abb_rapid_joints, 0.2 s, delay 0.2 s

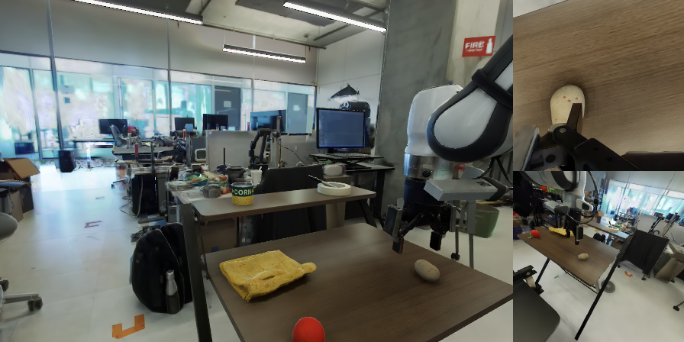R joints -12 40 9 -112 -15 151 21, 607 -26 88, 0 -1 -100, 23 97 -1, 90. Camera 262 514 355, 90 -40 -17, -40 -92 2
MoveAbsJ [-12.0,39.7,8.8,-112.2,-15.2,151.2,21.3], vmax, fine, tool0;
g_MoveTo 90.4;

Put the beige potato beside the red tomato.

MoveAbsJ [-17.8,44.8,8.1,-105.3,-12.9,149.8,15.0], vmax, fine, tool0;
